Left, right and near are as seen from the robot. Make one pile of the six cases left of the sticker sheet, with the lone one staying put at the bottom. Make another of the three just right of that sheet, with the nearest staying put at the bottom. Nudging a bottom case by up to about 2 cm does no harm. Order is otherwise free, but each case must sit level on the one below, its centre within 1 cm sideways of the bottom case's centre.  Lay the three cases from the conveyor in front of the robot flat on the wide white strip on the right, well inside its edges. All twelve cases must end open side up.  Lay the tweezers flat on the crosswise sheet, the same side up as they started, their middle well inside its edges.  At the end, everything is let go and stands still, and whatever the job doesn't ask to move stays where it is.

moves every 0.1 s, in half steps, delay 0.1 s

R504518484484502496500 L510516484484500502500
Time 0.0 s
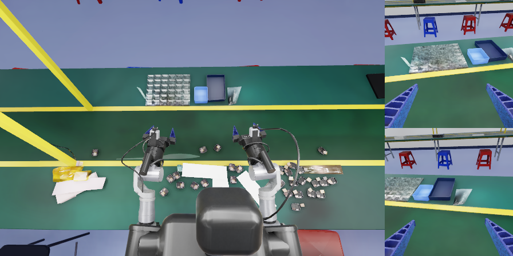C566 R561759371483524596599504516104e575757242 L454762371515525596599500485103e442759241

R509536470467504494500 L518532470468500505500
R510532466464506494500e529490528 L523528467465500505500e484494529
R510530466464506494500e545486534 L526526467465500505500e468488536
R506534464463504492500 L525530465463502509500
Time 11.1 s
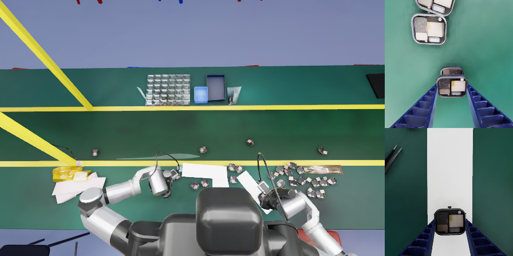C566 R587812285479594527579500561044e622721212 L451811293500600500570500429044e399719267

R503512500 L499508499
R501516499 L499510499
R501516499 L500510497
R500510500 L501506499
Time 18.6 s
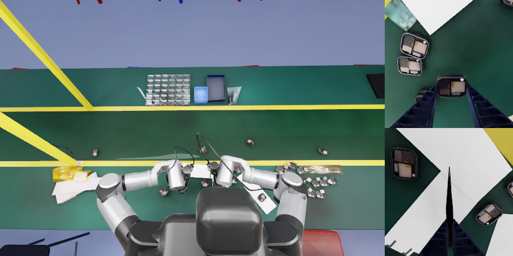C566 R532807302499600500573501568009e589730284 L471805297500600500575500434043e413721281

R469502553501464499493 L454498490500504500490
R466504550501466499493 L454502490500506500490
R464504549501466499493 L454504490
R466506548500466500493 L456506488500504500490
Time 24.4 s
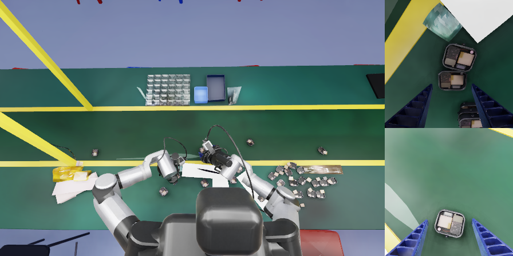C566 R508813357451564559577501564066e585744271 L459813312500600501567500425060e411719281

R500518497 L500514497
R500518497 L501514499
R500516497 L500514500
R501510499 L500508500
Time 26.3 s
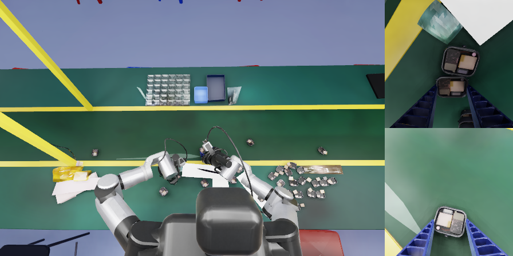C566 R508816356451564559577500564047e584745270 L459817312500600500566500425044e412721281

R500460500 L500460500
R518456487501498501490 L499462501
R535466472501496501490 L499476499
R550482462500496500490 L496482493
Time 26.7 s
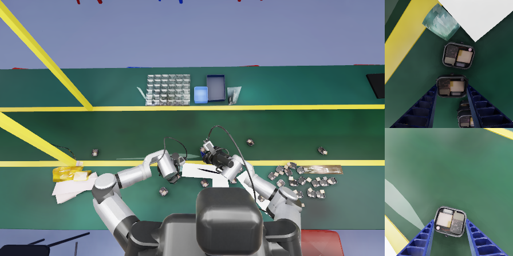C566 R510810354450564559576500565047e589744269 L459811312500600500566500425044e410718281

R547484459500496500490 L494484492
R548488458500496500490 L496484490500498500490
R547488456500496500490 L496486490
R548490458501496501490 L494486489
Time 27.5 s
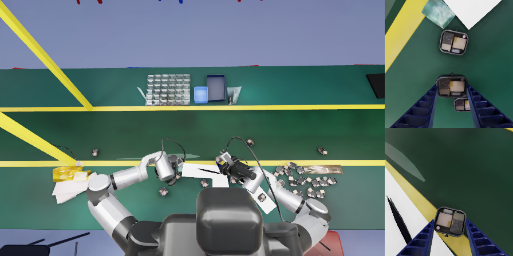C566 R533807336447564556572500569047e612734255 L458805308500600501567500426044e406715279

R548494458500496500490 L493496485
R548496455500494500490 L490498482
R548496455 L491498483500498500490
R550500456500496500490 L491500483
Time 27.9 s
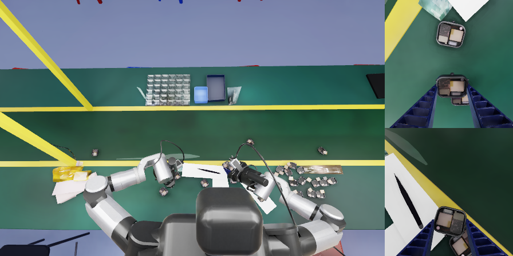C566 R543806327445564554570500572047e621726249 L456804304500600500568500426044e404714277

R548500455499496501490 L491500483
R550500456499496499490 L491500483
R548502455499494499490 L492500482499498501490
R548502455 L492500482
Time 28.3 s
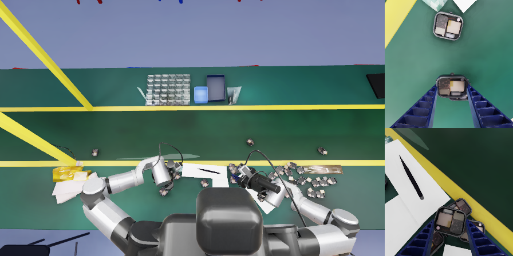C566 R553806318443564552567500574047e627716244 L455804301500600500568500427044e402713275

R551504455500496500490 L490500482
R551504455 L490502482
R553506456499496499490 L491502483
R553506456 L491502483500498500490
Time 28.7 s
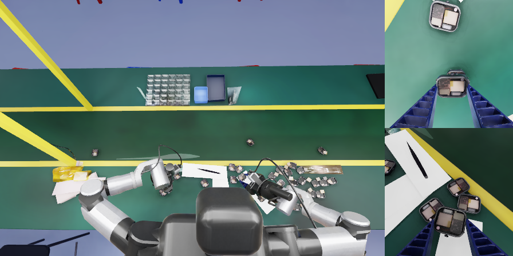C566 R562806310441563551565500576047e630708242 L454804299500600500568500427044e401712274

R554506458499496499490 L491502483
R551510458500496500490e506466506 L492504482
R547510465500496500490 L494504483
R535508475 L494502486
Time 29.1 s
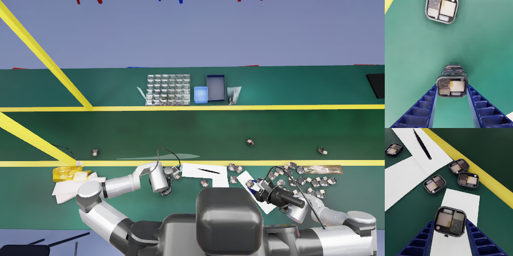C566 R572808302440563549563500578047e632701242 L452804296500600500569500428044e400712272

R526512484 L494504492
R520516488500498500490 L496506493
R518518487 L494506492500498500490e495508487
R514512491501498499490 L496504493e495506487
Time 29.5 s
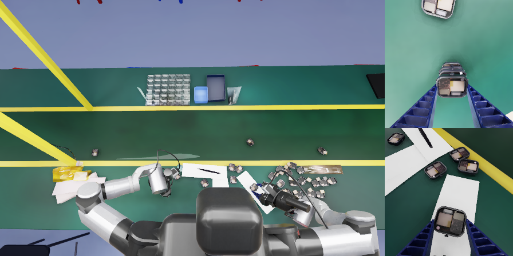C566 R577810298439563548562501579047e632700242 L452805294500600500569500428044e399712271

R510510493 L497502494
R504512496 L499504499
R501514499 L499508499
R501514501 L499510499
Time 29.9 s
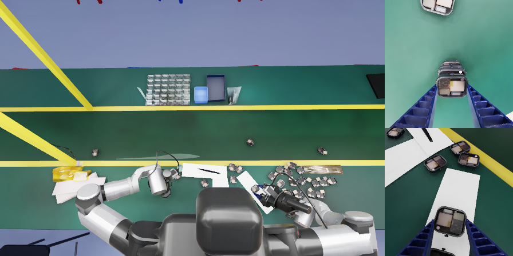C566 R579813296439564547561500579047e632702242 L451806293500600501570500428044e398713270

R501514501 L500512497
R500506503 L499508499
hold
hold
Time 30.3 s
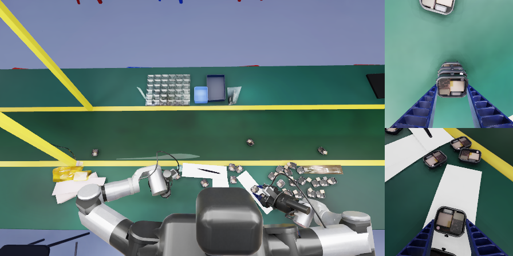C566 R579815296439564547561500579047e631704242 L451808293500600500570500428044e399714270

hold
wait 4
R500498500499500501521 L500498500500500500517
R500498500499500501521 L500496500500500500517
R500478500500500500517 L500476500500500500515
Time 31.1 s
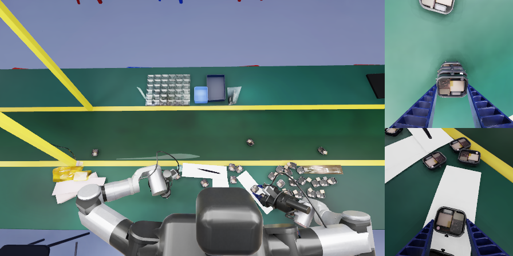C566 R579815297439563547561500579056e631703242 L451808293500600500570500428051e399713270

R501458499 L500456500
R499460524499504499500 L520460508501502499500
R498472545497508497500 L540470510500506500500
R497480564499510499500 L555480511500506500500
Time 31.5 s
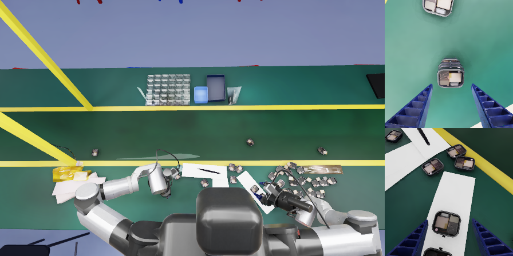C566 R580809299441565548563500578066e632698243 L453801293500600500569500428059e399712271

R499488565497512497500 L557488513501506499500
R499494568497512497500 L554494513501506499500
R497494567499510499500 L551496513500506500500
R502498565497510497500 L553500514500506500500
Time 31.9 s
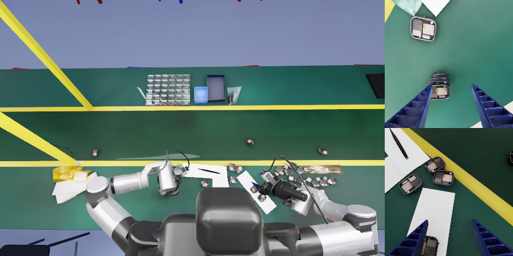C566 R579806313446567551569500572066e631698247 L464799296500600500566500425059e406716278

R504500565497510497500 L554504513500506500500
R503498566498510496500 L553506511
R504502565498512496500 L551508513501506501500
R502502565497512497500 L551510513501506501500
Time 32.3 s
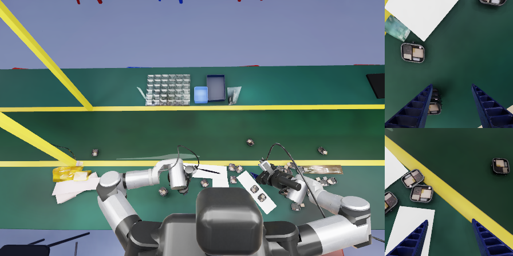C566 R580806326452569554575500567066e629699255 L475800298501600500562500422059e416721284

R503502566497510497500 L553510511500506500500
R505502568497510497500 L551510513500506500500
R506504566496512496500 L551510513500506500500
R504504565496512496500 L551512513500506500500
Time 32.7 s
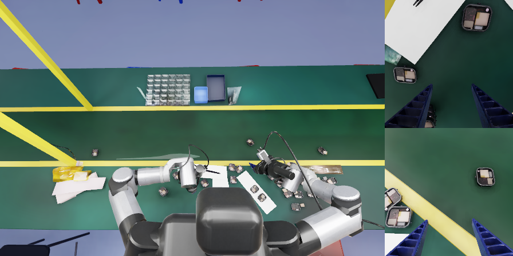C566 R580807339458571556580501560066e625700264 L487803300501600500559499419059e426724289

R503504566497510497500 L550514514501506501500
R506506566497510497500 L550514511501506501500
R509506566498510496500 L550514511e553498517
R505502541500506497500 L530508509e531492513
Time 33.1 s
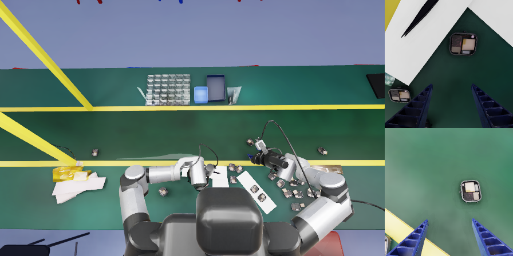C566 R581808352463574557585501553066e618700275 L497806302501600500555500417059e437726291

R505504535499506499500 L523508508500504500500
R505508538496508499500 L530510506
R504502542500506497500 L531510505500504500500
R506500525 L517506505
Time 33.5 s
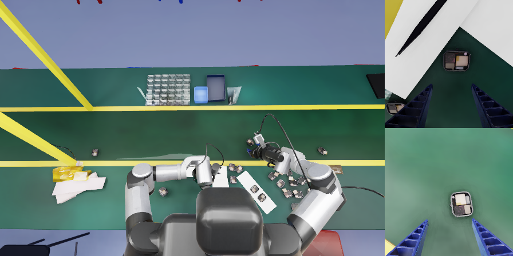C566 R581810360467575557587501549066e612700283 L503808304501600500553500415059e443726293

R506506517499504499500 L513506504
R503508520 L514508505
R502506521499502499500 L514510502500502500500
R506506517 L510508504
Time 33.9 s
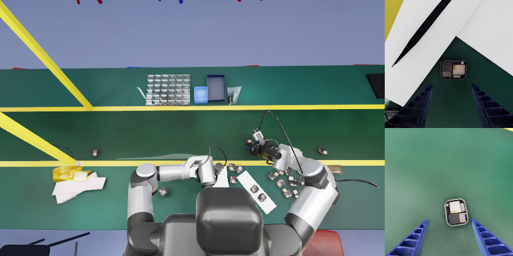C566 R581811364468575558588501547066e608700286 L506810304501600500552500415059e447727293

R503504517499504499500 L510506504
R503506514 L510506504500502500500
R503506514 L511506503
R503504511 L509504503
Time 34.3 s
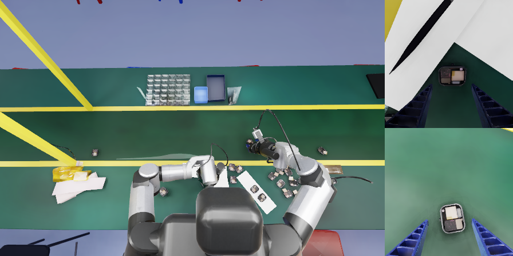C566 R581812367470576558589501545066e605702288 L508811305500600500551500414059e449727293

R503502506 L504502501
hold
hold
hold
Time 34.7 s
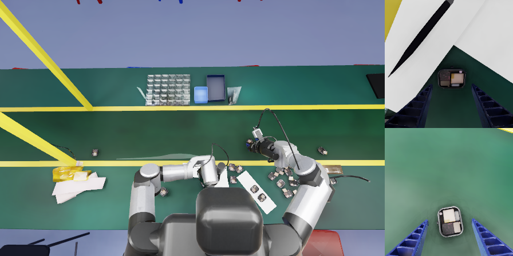C566 R582812368470576558589500545066e604703288 L509812305500600500551500414059e450728293

hold
R501508499 L501506501
R500512500 L501512501
R500514500 L500514500
R500512503 L499516499
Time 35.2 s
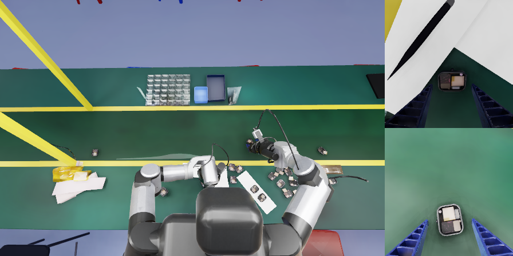C566 R582814367470576557589500545066e604704288 L509813305501600500551500414059e450728293

R500514503 L500516500
R499510501 L499512499
R499504501 L500506497
hold
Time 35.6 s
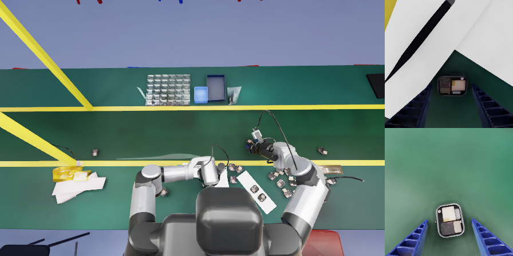C566 R582817367470576557589500545066e603707289 L509815305500600500551500414059e451729292

hold
hold
hold
R499500501500502500460 L500500500500500500460
R500500500500502500460 L500500500500500500460
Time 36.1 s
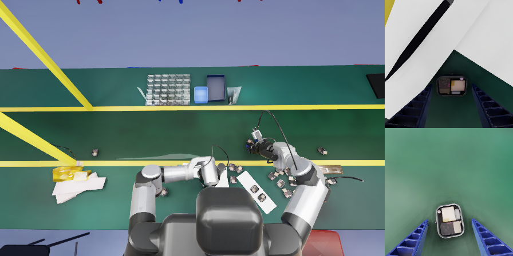C566 R582817368471576558589500545059e603707289 L509816305500600500551500414053e451729292

R499500499500500500460 L500500500500500500460
R501500499500500500464 L500500500500500500460
R501500499500500500464 L500500500500500500460
R501500499500500500464 L500500500500500500460
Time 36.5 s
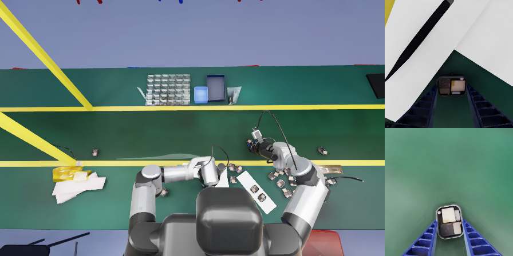C566 R582817368471576558589500545037e603706288 L509816305500600500551500414044e451729292

R500480500 L500480500
R500460500 L500460500
R497456483 L482454499500498500490
R490468458 L462460497500496500490
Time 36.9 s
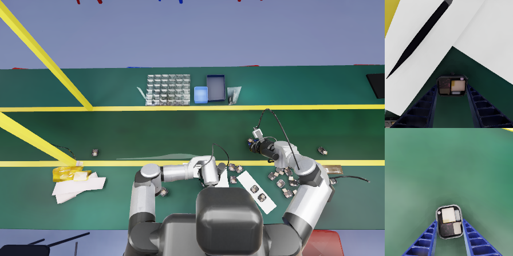C566 R582812367471576558589500545037e606702287 L508811305500600500551500414044e449728293

R483480442 L449470493500494500490
R479486441 L447476489500494500490
R481490438 L444482486500494500490
R481490438 L444482486501494499490
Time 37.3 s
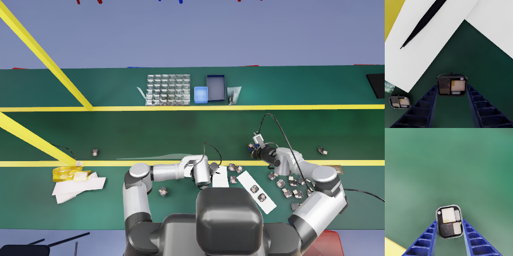C566 R580808356471576558589500545037e615699279 L498805303500600500555500417044e439725293

R483492440499498501490 L442484486500494500490
R483494440 L442484486500494500490
R486496440 L443486487500494500490
R486498437 L443486487500494500490
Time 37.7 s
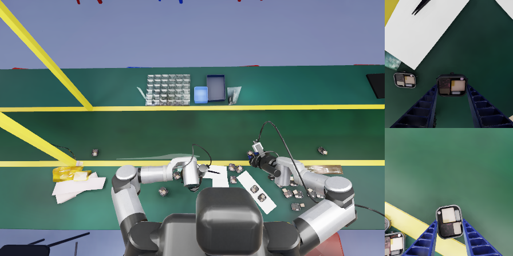C566 R578807344471576557589500546037e622699270 L486803301500600500559500419044e427722290

R484496438 L443488487500494500490
R484498438500498500490 L442488486499494499490
R484500438 L442488486499494499490
R487502438 L443490487500494500490
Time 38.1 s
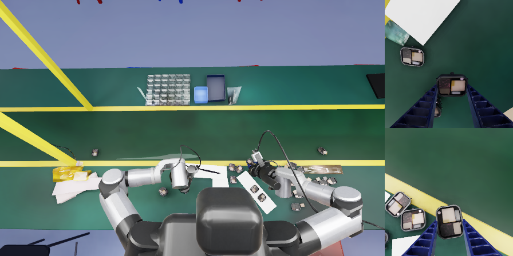C566 R575806331470576557588500547037e627701261 L474800298500600500562500422044e415718285

R487504438 L443494487500494500490
R487504438 L443496487500494500490
R487508438 L442500486500494500490
R489510445 L449502487500494500490
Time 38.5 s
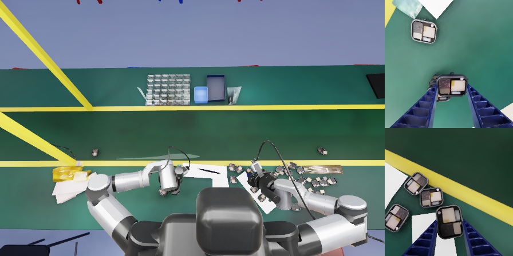C566 R572807318470576557588500547037e629702254 L462800296500600500566500425044e406714279

R492508462 L464502491
R495512476500498500490 L474506495501498499490
R497516483 L474510495501496499490
R497520483 L474510495
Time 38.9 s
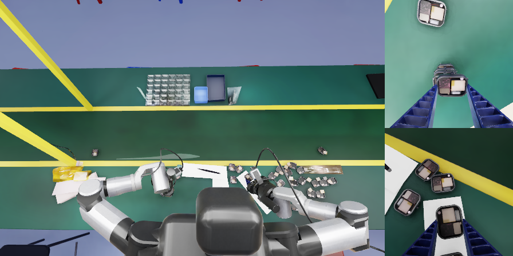C566 R571809311469576557588500548037e630704250 L455801294501600500568500427044e400711274

R500516489 L480506498
R503512491 L483506498
R503512497 L489508497
R501514501 L494508500
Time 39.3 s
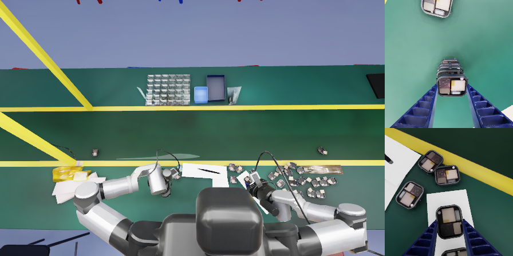C566 R570812308469576557588500548037e629707248 L452803293501600500569500428043e398710271

R501514501 L497508500
R501516501 L500510500
R501510501 L500506500
R503502503
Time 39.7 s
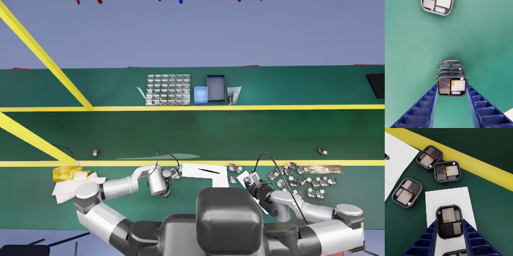C566 R570815308469576557588500548037e629709248 L451804293500600500569500428043e398710271

hold
hold
R501498501500500500528 L500498500500498500517
R501498501500500500528 L500496500500498500517
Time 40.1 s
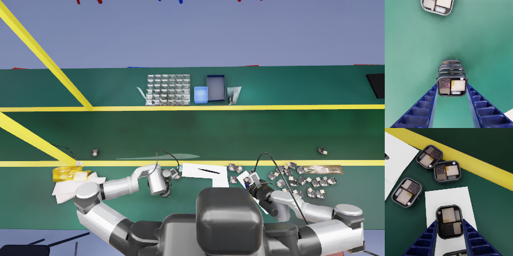C566 R570815308469576557588500548039e629709248 L451804293500600500569500428044e398710271

R501478501501500501523 L500476500500500500515
R499458501501500501505 L500456500
R483462512493488496500 L513460521501506501500
R471472525486476492500 L525474538500510500500
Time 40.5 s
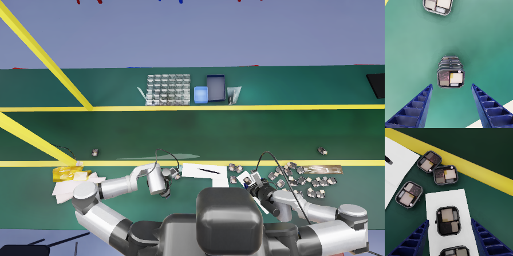C566 R570811308469577555587500549063e629705249 L452799293500600500569500427060e398708272

R463480539487472490500 L534488549501512499500
R466490539487472488500 L532496553501512501500
R464496538486472486500 L534502549500512500500
R466496542488472486500 L534506549500512500500
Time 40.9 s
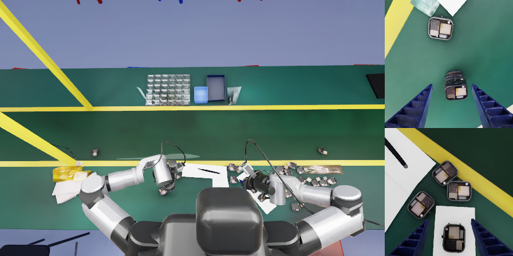C566 R562808315466586537574501567063e623698267 L459797304501600500561500421060e405711279

R467500540488472486500 L527522542501512501500
R470502540490472485500 L524536536500512500500
R485500527496484490500e473502532 L510526518
R488502524496488490500e481514520 L510522518501504501500
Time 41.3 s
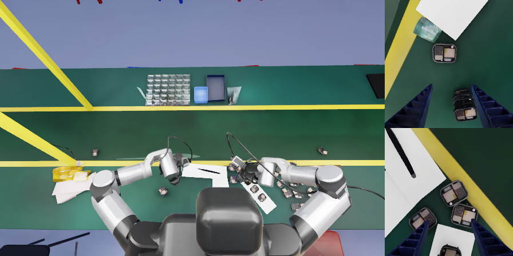C566 R556808321467591525562500578063e615694281 L464802310501600500554499416060e411714284

R485508519491486489500 L513526521501508501500
R477502527494484492500 L515526519500508500500
R492502517497492494500 L505514513
R496506510498494493500 L504512510
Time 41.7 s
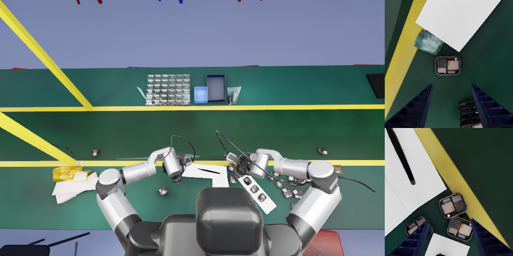C566 R552809325471594518554501584063e609696286 L466807314500600500551500414060e415717285

R496510507496492493500e487520507 L506514508500504500500
R493508507497490494500e490522504 L506514508
R496508507498494496500 L503514508500504500500e511516500
R494508506498494496500 L506512508e510516498
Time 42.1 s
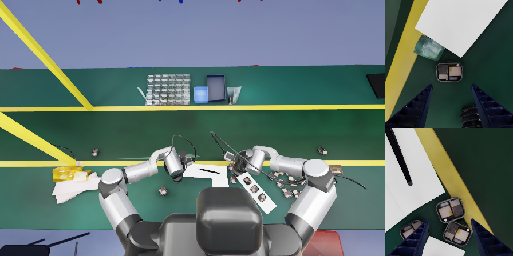C566 R551810327474595515549500587063e607699288 L467809315501600500548500412060e417719286

R496508507497494494500 L504512504500502500500
R495506509497494494500 L504512507
R497504506 L502508504
hold
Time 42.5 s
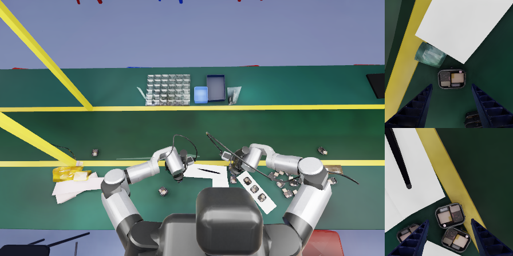C566 R550812328476596512546500589063e603700290 L468812317501600500547500412060e418721286

hold
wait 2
R501508499 L500508500
R499514499 L500514500
R499516499 L501516499
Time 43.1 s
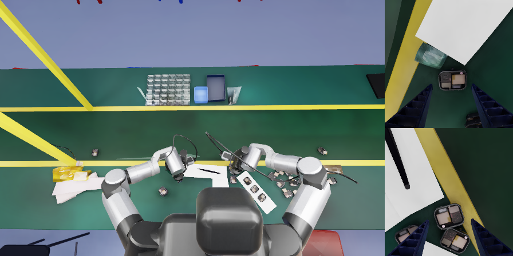C566 R550812328477596512545500589063e603701290 L468813317501600500547500412060e419721286

R500516500 L500514500
R500516500 L500514500
R501516499 L500512500
R501510499 L501508499
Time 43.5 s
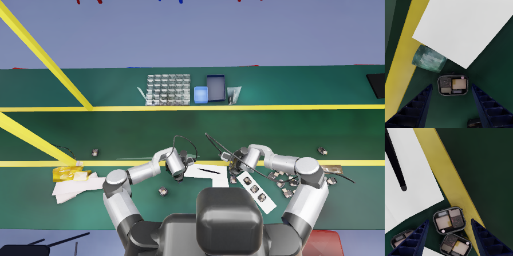C566 R550815328477596512545500589063e602703290 L468816317501600500547500412060e419723286

R501504499
hold
hold
hold
R499502499500500500460 L500500500500498500460
